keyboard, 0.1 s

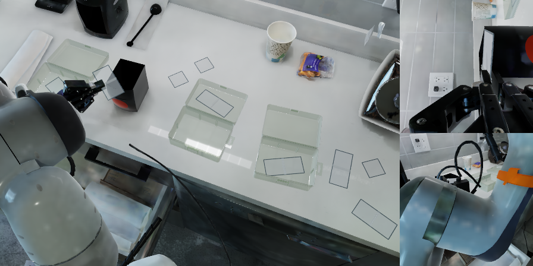R -276 839 573, 86 0 51, 1 100 -1, 5. Camera 962, 0 89 45, 100 0 0

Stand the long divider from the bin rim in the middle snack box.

> a2 r12 s3 e1 j1 x5
